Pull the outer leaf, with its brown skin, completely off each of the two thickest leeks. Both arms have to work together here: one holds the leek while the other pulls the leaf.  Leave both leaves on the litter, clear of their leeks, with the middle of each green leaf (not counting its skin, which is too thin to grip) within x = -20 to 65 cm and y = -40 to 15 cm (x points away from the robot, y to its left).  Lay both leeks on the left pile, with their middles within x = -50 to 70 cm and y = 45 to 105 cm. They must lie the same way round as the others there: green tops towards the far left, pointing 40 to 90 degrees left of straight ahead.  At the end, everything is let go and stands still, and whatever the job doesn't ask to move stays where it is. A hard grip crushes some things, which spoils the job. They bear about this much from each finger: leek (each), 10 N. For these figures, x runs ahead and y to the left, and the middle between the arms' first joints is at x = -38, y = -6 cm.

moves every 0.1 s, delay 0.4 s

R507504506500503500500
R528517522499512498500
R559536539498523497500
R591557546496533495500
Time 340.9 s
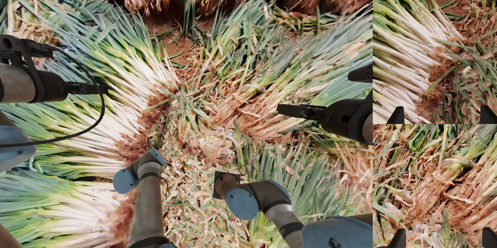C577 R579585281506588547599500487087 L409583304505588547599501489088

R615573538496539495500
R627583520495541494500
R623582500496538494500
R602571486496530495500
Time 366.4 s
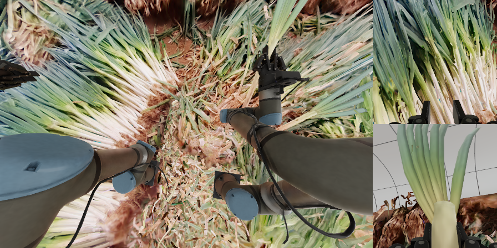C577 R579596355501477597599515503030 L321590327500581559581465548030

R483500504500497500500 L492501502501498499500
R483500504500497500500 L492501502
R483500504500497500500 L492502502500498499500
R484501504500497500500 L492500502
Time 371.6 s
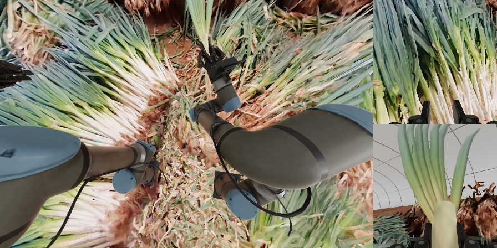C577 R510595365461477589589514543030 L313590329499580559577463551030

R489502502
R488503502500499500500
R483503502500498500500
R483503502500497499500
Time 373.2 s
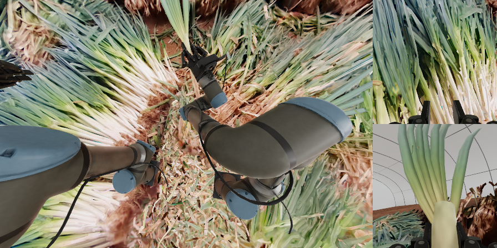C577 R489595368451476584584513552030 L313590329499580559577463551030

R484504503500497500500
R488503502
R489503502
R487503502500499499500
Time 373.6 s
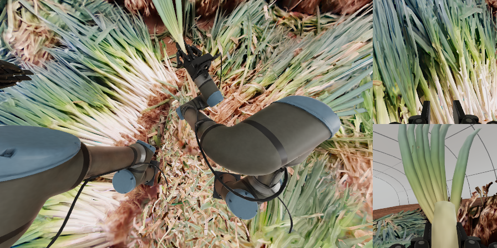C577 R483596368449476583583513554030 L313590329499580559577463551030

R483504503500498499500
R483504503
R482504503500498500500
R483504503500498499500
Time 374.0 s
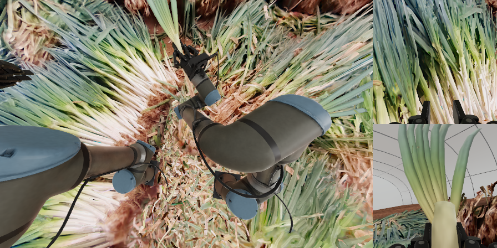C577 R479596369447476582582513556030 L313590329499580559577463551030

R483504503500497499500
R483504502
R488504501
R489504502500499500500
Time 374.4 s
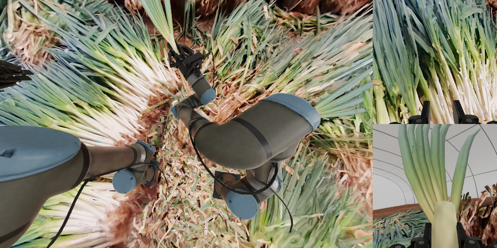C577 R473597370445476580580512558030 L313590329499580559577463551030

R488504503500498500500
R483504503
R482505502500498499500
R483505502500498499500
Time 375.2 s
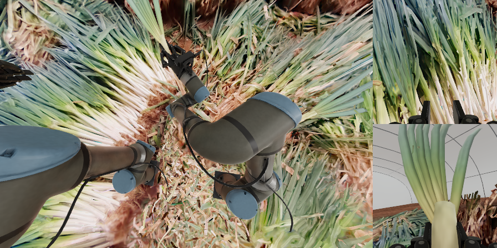C577 R462598371441476577578511562030 L313590329499580559577463551030

R489505502500498499500
R487505502
R483506502500498499500
R483506502
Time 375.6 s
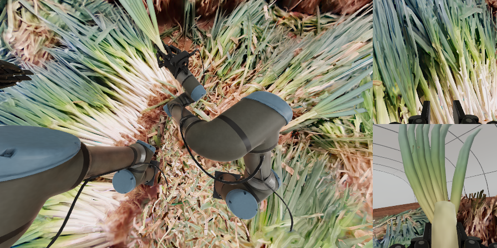C577 R457599372439477576576510564030 L313590329499580559577463551030

R483506502500498499500
R483506502
R483506503500497499500
R483507503
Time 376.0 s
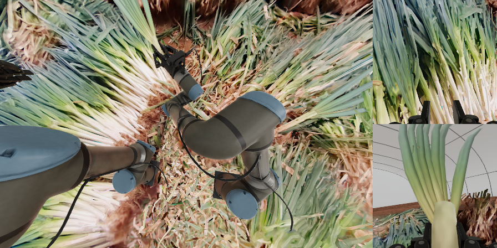C577 R452600373437477575575510566030 L313590329499580559577463551030

R488505502
R489505501500499500500
R488506501500498499500
R484508502
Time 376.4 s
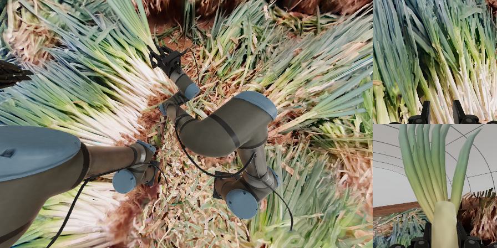C577 R446601374435477573573509568030 L313590329499580559577463551030

R483508502499498499500
R483507502
R483507502500498499500
R483508502500498499500
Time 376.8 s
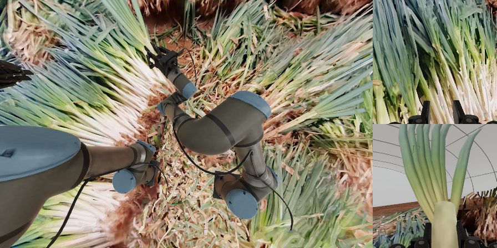C577 R442602374434477571572509569030 L313590329499580559577463551030

R483508502500497499500
R489506501
R489506501
R488508501499499499500
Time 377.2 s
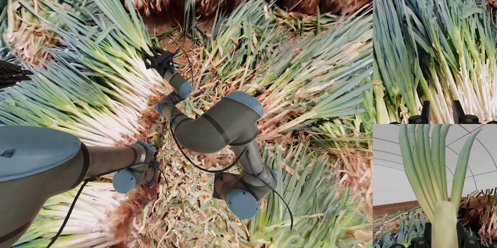C577 R436604375432478570570508571030 L313590329499580559577463551030

R484510501
R484510501499498498500
R484509501
R484509501499498499500
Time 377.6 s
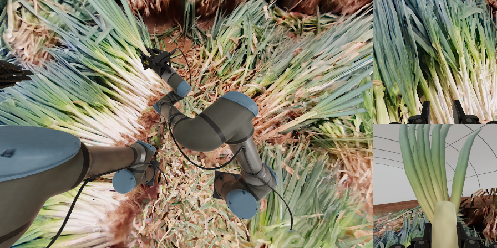C577 R431606375431478569569508572030 L313590329499580559577463551030

R484509501499498499500
R484509502
R489507501
R489508500500498499500
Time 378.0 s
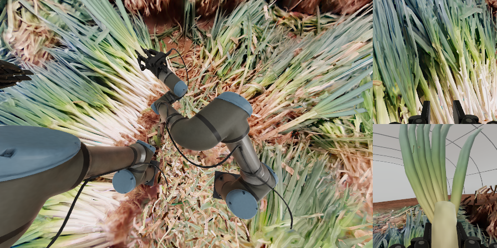C577 R426608376429480567567508573030 L313590329499580559577463551030

R489510500
R485512500499498498500
R485512500498498498500
R485511500498498498500
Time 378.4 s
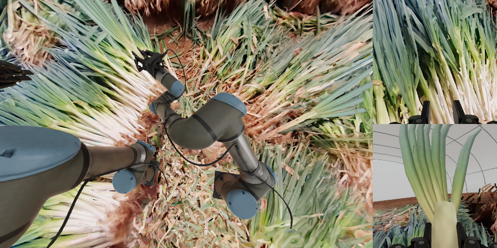C577 R422610376428481566566508575030 L313590329499580559577463551030

R485511500
R485511500499498499500
R485511501
R490509500
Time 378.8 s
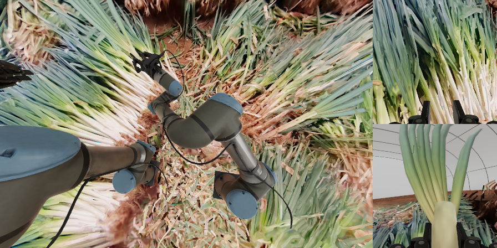C577 R416613376425483564564508576030 L313590329499580559577463551030

R491510500499499499500
R490511499498499498500
R486513499498498498500
R486513498498498499500
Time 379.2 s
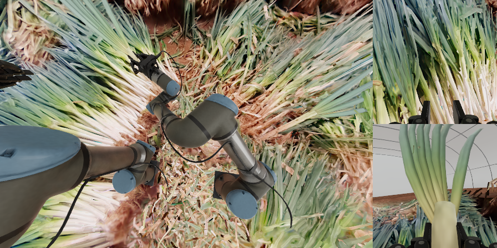C577 R411616376424484563563508577030 L313590329499580559577463551030

R487513499498498499500
R486514499498498498500
R486513499498498498500
R486514499
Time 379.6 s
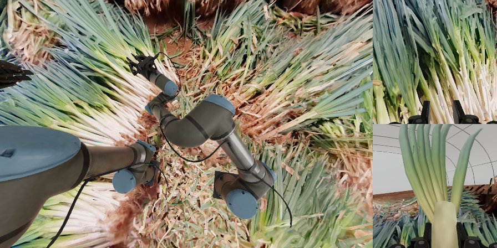C577 R408619376423487562561508578030 L313590329499580559577463551030

R491509499
R491510499499499499500
R491511499498499498500
R487515499498498498500
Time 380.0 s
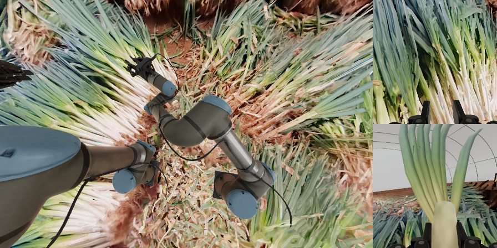C577 R403623375421489561560509580030 L313590329499580559577463551030

R487515499498498498500
R487515499498498498500
R488515498498499498500
R488515498498499498500
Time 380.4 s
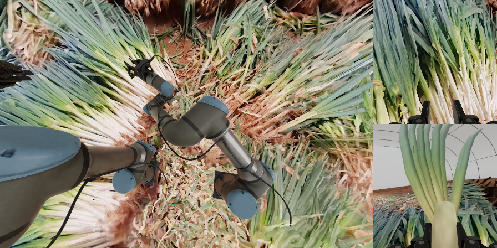C577 R400626375420492560559510580030 L313590329499580559577463551030

R488515498498499498500
R491510499
R492511499499499499500
R491513499498498498500
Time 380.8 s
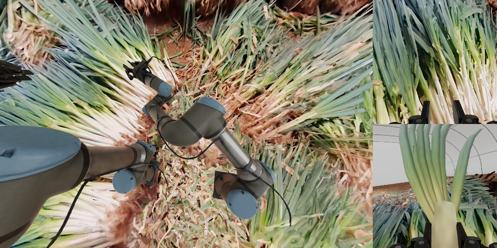C577 R395630375419494558558510581030 L313590329499580559577463551030

R489517499498498498500
R489516498498498497500
R489516498498499498500
R489516498498499497500
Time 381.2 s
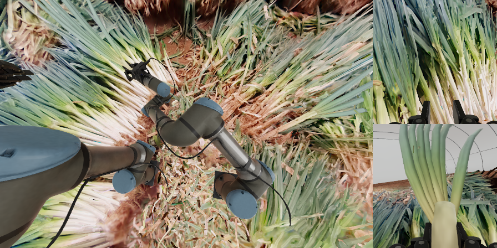C577 R392634375418497557557510582030 L313590329499580559577463551030

R488516499498499498500
R489516499498498498500
R492511499
R493512499498499498500
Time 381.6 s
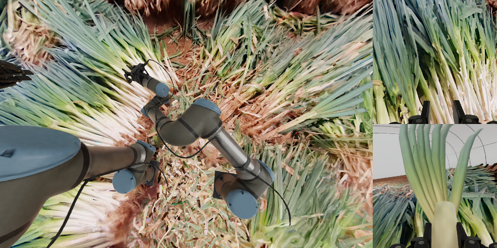C577 R388638374417501556556511582030 L313590329499580559577463551030

R492513499498499497500
R490517499498499497500
R490517499498499497500
R490517499498499497500
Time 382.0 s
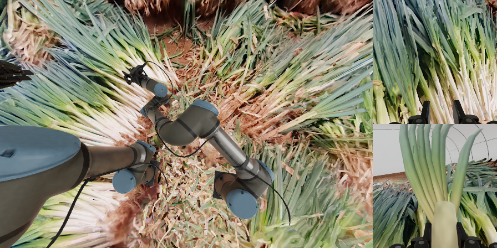C577 R385642374416503554554511583030 L313590329499580559577463551030

R490517500498499497500
R492515500499499498500
R492516499498499497500
R492516499498499497500
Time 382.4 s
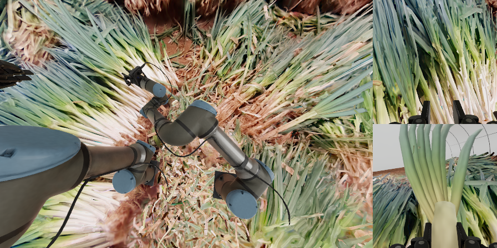C577 R382647374416508553554512583030 L313590329499580559577463551030

R491518499497498496500
R491517499497498497500
R492518499497499496500
R492517499498499497500
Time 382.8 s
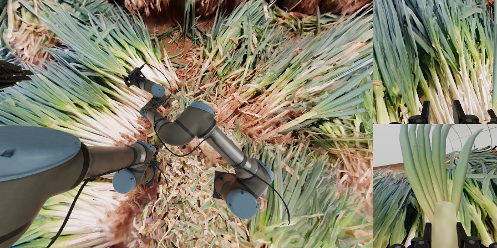C577 R379652374415512552553512584030 L313590329499580559577463551030

R492518499497499497500
R493518499496499497500
R493519498496500496500
R493518498496500496500
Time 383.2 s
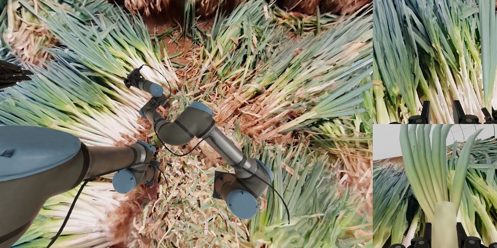C577 R376657374415517550553513584030 L313590329499580559577463551030

R494517499497499496500
R495517499496499496500
R494518498496499496500
R495519498495500496500
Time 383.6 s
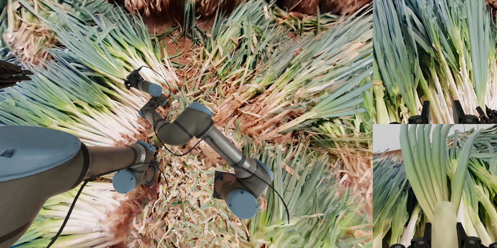C577 R374662373416523549552514584030 L313590329499580559577463551030

R496513498497500498500
R497514499496500497500
R497515499496500496500
R497515499496500496500
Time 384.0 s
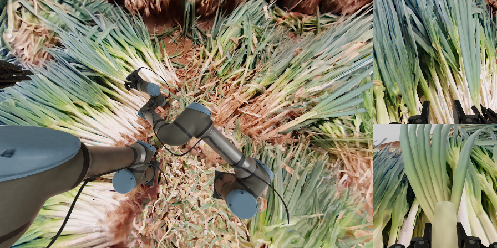C577 R372668373416529547552516584030 L313590329499580559577463551030

R499513502498500496500
R502512505500499495500
R502511505500499495500
R504508506502499496500
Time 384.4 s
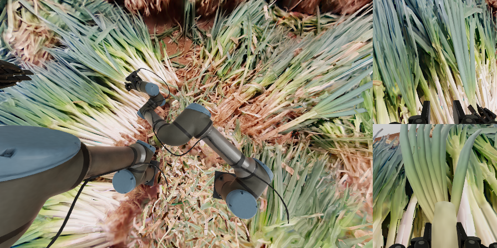C577 R371672373418535545553518583030 L313590329499580559577463551030

R505505507503499497500
R506505507504499497500
R505504507503499497500
R504505506503499496500
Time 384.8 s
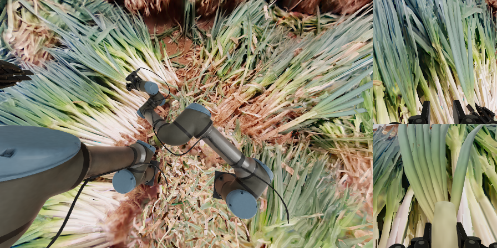C577 R371674374419539545553515583030 L313590329499580559577463551030

R505504507503499496500
R504504505502500497500
R503503505502500498500
R502504505502500498500
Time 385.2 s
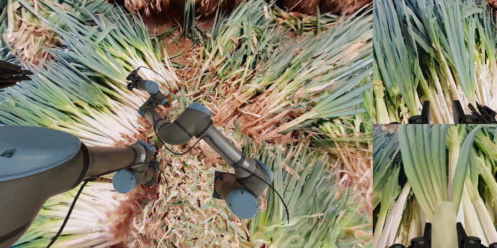C577 R373675377420540545552509585030 L313590329499580559577463551030

R502504505503499498500
R503505504502499497500
R503505504502500498500
R503505503502500498500
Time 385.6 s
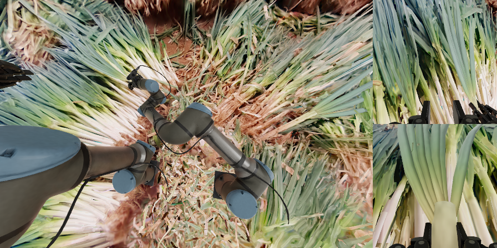C577 R374675379421541546552505585030 L313590329499580559577463551030

R502502504
R502504503502500498500
R502504503
R502505502502500498500
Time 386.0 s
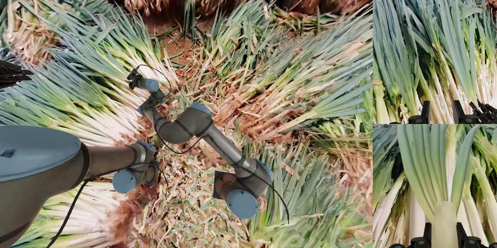C577 R375676380422541547552501585030 L313590329499580559577463551030

R501504502
R501504502502499498500
R501504502
R502504502
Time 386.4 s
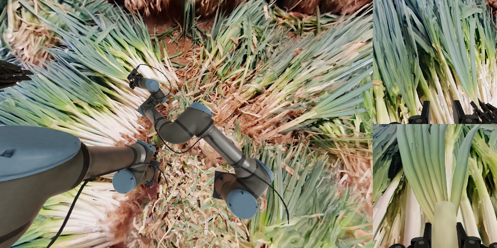C577 R375676381422541548552499585030 L313590329499580559577463551030

R502504502501500499500
R502505502501500498500
R502505502
R501505502501500498500
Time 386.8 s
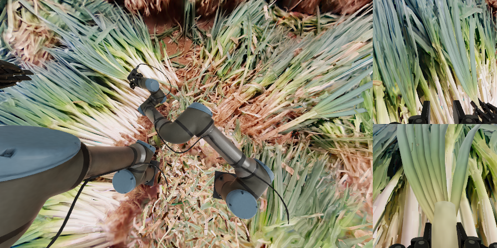C577 R376676382423542548551496586030 L313590329499580559577463551030

R501503502
R501504502
R501504500
R501504500
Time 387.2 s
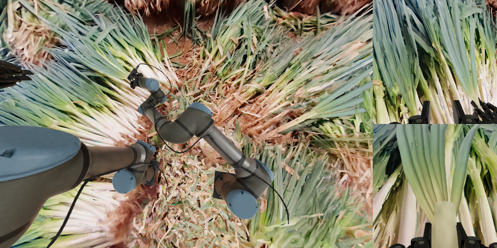C577 R376677382423542548551495586030 L313590329499580559577463551030

R501504500
R501502500
R501502500
hold
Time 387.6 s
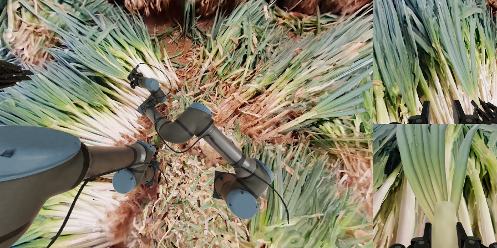C577 R376677383424542549551494586030 L313590329499580559577463551030

hold
hold
R500501501501500499500
R501502502502500498500
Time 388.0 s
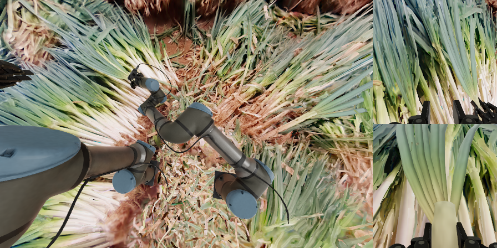C577 R376678383424542549551493586030 L313590329499580559577463551030

R501502503502500498500
R500501502502500499500
R500501502502500499500
R501501502502500499500
R500500502502500498500
R500501502
R500501503502501498500
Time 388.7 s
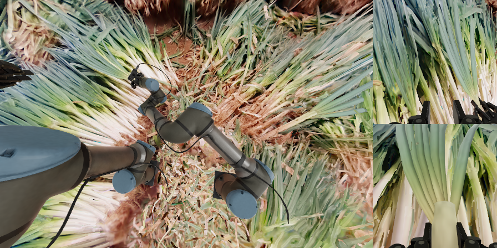C577 R377678384425543550551490585030 L313590329499580559577463551030

R500500502
R500501502503500498500
R500501501
R500501502502500498500
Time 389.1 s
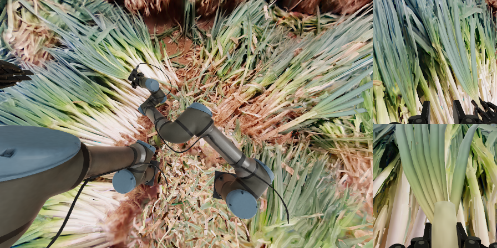C577 R377679385426543551551487585030 L313590329499580559577463551030

hold
R500500502502500499500
R500500501503500499500
R500500502503500498500
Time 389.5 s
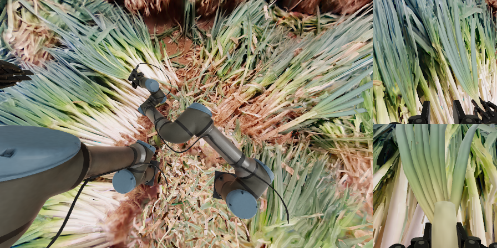C577 R378679386427543552551484585030 L313590329499580559577463551030

R500501502503501498500
R499501502503500498500
R499501502503500498500
R500501502503500498500
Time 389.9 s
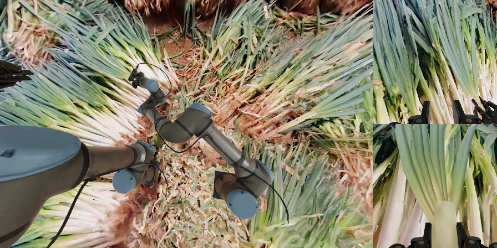C577 R378679386428543554551480584030 L313590329499580559577463551030

R500501502502501498500
R500501501503501498500
R500502501
R500502501502500499500
